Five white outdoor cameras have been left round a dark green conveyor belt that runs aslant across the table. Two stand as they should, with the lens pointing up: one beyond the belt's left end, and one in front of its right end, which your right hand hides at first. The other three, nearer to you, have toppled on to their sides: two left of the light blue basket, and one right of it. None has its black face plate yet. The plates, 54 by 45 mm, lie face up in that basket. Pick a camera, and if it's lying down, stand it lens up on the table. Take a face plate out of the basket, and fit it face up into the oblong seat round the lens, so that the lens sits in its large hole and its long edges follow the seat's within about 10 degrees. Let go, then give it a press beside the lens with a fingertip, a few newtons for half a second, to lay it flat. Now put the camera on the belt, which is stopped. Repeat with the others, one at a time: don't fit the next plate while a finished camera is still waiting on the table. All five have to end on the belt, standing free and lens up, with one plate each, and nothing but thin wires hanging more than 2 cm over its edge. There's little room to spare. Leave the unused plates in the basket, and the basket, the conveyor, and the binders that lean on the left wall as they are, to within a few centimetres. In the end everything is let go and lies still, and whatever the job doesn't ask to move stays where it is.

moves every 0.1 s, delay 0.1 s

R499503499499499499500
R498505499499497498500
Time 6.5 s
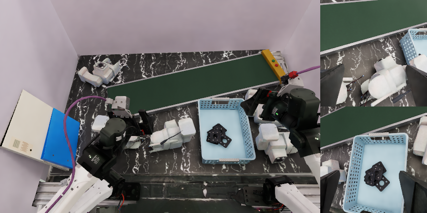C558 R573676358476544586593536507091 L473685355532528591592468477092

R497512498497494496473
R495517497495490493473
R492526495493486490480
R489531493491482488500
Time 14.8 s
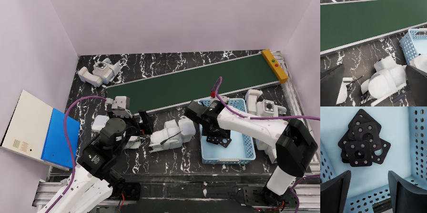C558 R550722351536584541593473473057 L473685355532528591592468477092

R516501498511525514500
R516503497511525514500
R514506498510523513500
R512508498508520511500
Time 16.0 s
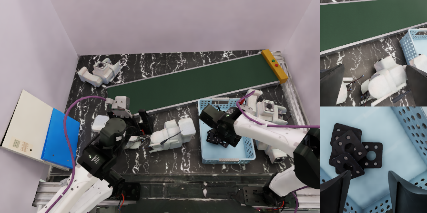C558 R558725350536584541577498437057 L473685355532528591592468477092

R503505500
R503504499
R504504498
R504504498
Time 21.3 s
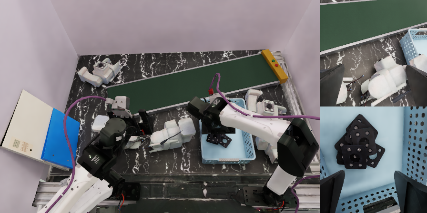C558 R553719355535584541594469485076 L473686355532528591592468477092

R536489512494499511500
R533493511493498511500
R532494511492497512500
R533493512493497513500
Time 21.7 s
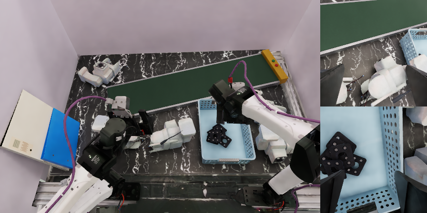C558 R566714361530587538595476481077 L473686355532528591592468477092

R533490514494497514500
R530486517496496515500
R528482520498496516500
R528481520498496516500
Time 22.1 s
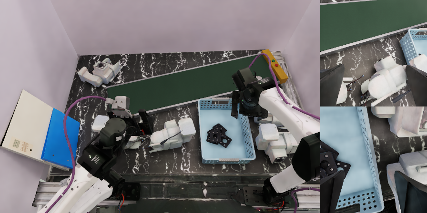C558 R580711366524592532596482479077 L473686355532528591592468477092

R528484518497496515500
R528488516495495515500
R528493515493495515500
R526495513493495515500
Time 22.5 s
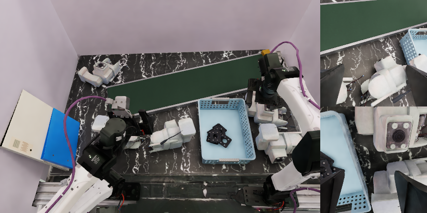C558 R592704373515593532597492477077 L473686355532528591592468477092

R521496511494495514500
R509499505496495512500
R504502503496496511500
R503505503497496511500
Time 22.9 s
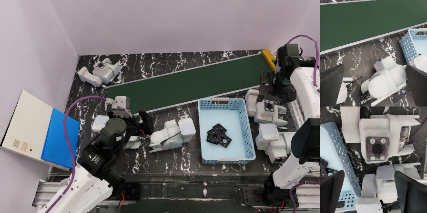C558 R602703378509596528598497478077 L473686355532528591592468477092

R505505506498498510500
R506506505498499509500
R502507503499499508500
R498508503499498508500
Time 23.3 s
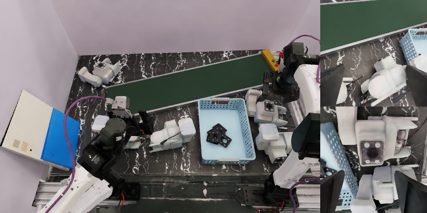C558 R605704379505597526598500479077 L473686355532528591592468477092

R497509503500498508500
R497510503500499508500
R497511503500499507500
R496513503501499507500
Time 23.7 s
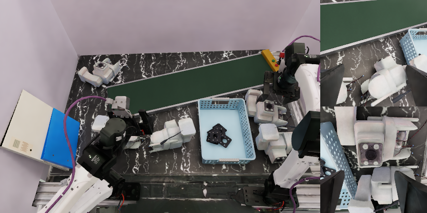C558 R606705379504597525598502480077 L473686355532528591592468477092

R495512503501499506500
R495512502501500506500
R495509502501500506500
R495508503501500506500
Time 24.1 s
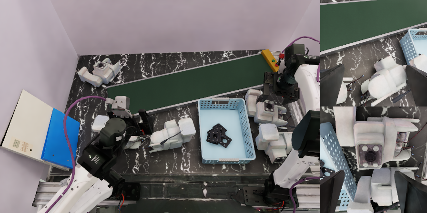C558 R606706379503597525598502480077 L473686355532528591592468477092

R495507502501500506500
R495507502500500506500
R495506501500500506500
R497504501500500504500
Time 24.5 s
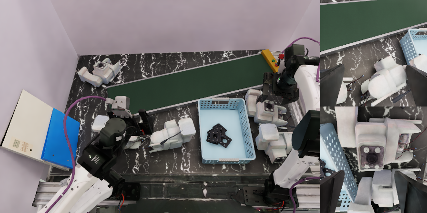C558 R605707380501597525598504480077 L473686355532528591592468477092

R498503501
R499502500
hold
hold
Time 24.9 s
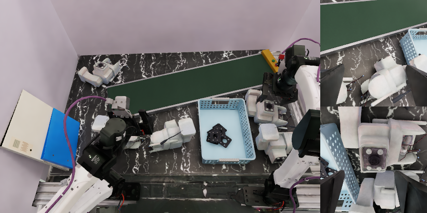C558 R605708380498597526598507480077 L473686355532528591592468477092

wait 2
R502506500
R503512501
R503518502
R503520503
R503518505
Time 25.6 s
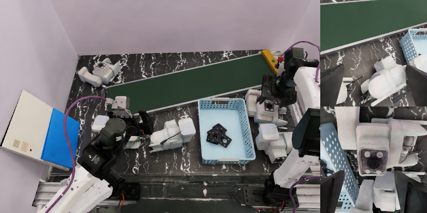C558 R605712379497597524598508480077 L473686355532528591592468477092

R503514506
R503510507
R503506506
R502506504
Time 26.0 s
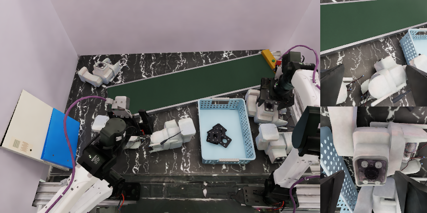C558 R605716380497597524598508480077 L473686355532528591592468477092

R502507503
R502509503
R502508503
R501505503
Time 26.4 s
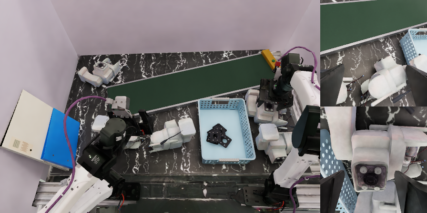C558 R605719380497597524598508480077 L473686355532528591592468477092

R501503502
R501500502
R501500502
hold
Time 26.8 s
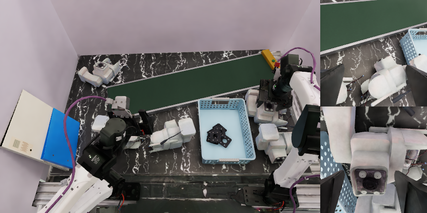C558 R605720381498597525598508480077 L473686355532528591592468477092

hold
hold
hold
hold
R501499500500501500460
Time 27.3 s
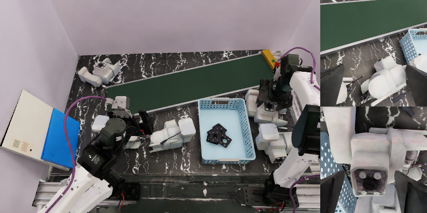C558 R605720381498597525598508480077 L473686355532528591592468477092

R501500500500501500460
R501500500500501500460
R500500500500501500460
R500499500500501500460
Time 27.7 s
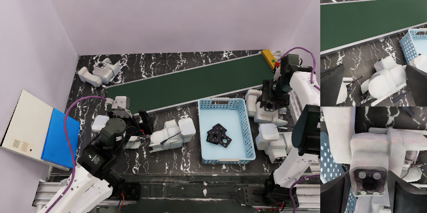C558 R606720381498597525598507480052 L473686355532528591592468477092

R500499500500500500460
R500496500
R500492501
R501482502500501500490
R501473502
R502463504501505500490
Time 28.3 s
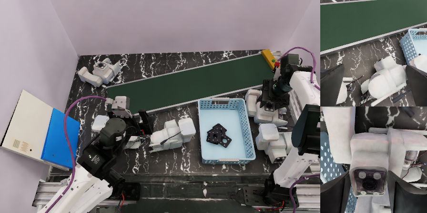C558 R606719381498597524598507480052 L473686355532528591592468477092

R503456504502508500490
R505461503501513500490
R507468501499518500490
R508482500498523500490
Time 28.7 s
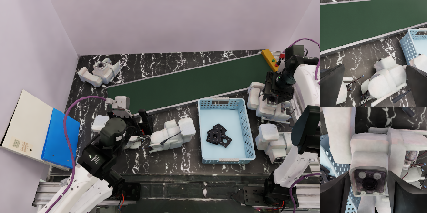C558 R606710384499596527596508475052 L473686355532528591592468477092

R509491500498526500490
R510496501499528500490
R511497503500530500490
R512496506502530499490
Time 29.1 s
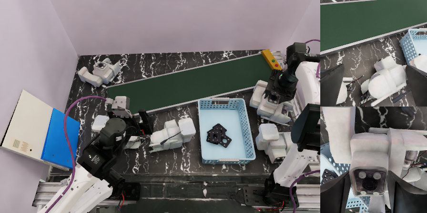C558 R608710385504597523589507455052 L473686355532528591592468477092

R512496507502530499490
R509494507503523498490
R509493508503522498490
R510492509503522498490
